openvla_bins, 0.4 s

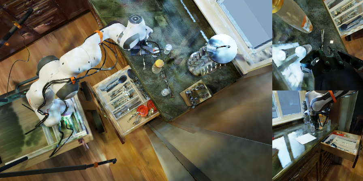R 42 -251 1217, 14 32 94, -99 8 12, 32. Camera 1247, 0 -10 -99

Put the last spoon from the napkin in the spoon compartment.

128 128 129 128 128 129 93
